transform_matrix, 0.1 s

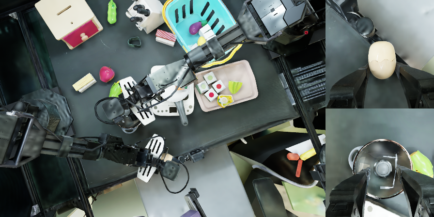R -88 164 97, -9 55 -83, 99 14 -1, 41. L -285 113 18, -33 -34 -88, -73 69 0, 38. Camera -175 61 859, 7 -1 -100, -36 -93 -1
right matrix: -0.112 0.990 -0.087 -0.088 0.825 0.142 0.547 0.164 0.554 -0.010 -0.833 0.097; gripper: 0.041
left matrix: -0.603 -0.728 -0.325 -0.285 -0.642 0.685 -0.344 0.113 0.473 0.001 -0.881 0.018; gripper: 0.038

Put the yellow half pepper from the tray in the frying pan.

right matrix: -0.104 0.991 -0.087 -0.088 0.832 0.134 0.539 0.145 0.545 -0.017 -0.838 0.127
left matrix: -0.601 -0.730 -0.325 -0.285 -0.643 0.683 -0.347 0.112 0.475 0.000 -0.880 0.050; gripper: 0.000
